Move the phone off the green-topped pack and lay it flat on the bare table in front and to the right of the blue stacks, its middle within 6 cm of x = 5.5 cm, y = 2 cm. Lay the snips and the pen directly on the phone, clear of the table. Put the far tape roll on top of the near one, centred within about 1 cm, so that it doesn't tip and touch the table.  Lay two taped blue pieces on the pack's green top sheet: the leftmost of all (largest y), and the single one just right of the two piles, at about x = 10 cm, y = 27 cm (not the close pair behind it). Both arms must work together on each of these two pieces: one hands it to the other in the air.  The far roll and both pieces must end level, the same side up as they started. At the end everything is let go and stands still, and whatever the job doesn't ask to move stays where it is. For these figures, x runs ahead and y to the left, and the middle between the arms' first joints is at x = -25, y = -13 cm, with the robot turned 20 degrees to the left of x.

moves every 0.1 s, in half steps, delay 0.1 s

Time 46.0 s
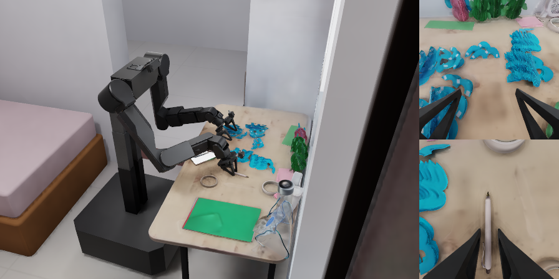C534 R533802614546586479457500410030e453755584 L536791686573563472465499406099e436787735

R499500502500500500494
R499500502500500500494
R499500502500500500494
R499500502500500500494
R499500502500500500494
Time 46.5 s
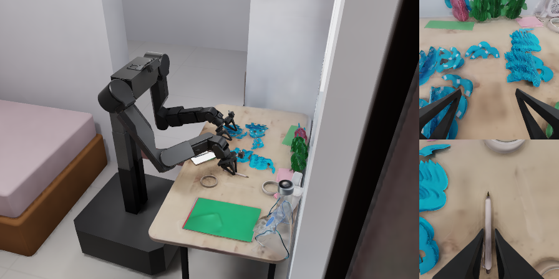C534 R533802614546586479457500410019e453755584 L536791686573563472465499406099e436787735

R501500503500500500494
R501500503500500500494
R501500503500500500495
R501500498500500500495
R499500494498500499495
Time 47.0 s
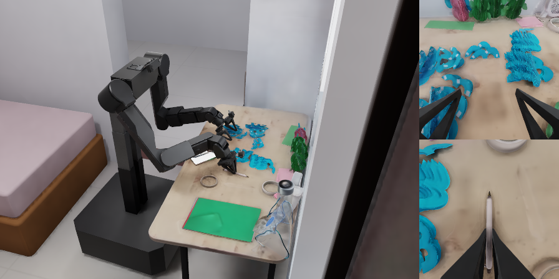C534 R534802615546586479457501410010e453755585 L536791686573563472465499406099e436787735

R500500493498500499495
R499500494500500500495
R499500494500500500507
R500500496
R499500494
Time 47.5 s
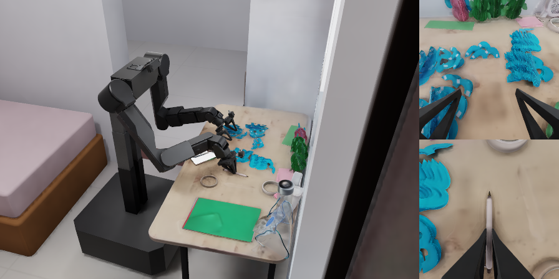C534 R534802615546586479458501409009e453755585 L536791686573563472465499406099e436787735

R499500497
R498500496
R499500494
R499500494
R499500497
R499500497
hold
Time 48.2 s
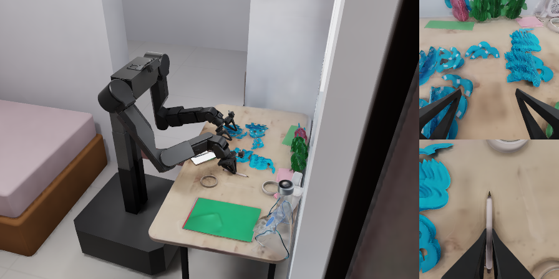C534 R534802615546586479458501409009e453754583 L536791686573563472465499406099e436787735

hold
R500478500500492500500
R500456500500484500500
R494434510499472497500
R490418527499462494500
R471440548500460493500
R453468558501464494500
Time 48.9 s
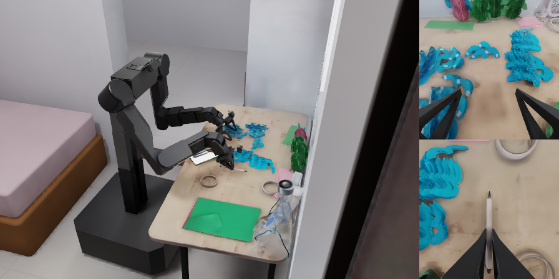C534 R530793615548587487475500403009e451750576 L536791686573563472465499406099e436787735

R454486556502472497500
R448494557501472498500
R447492556499470497500
R450490551501472498500
R447494552501472498500
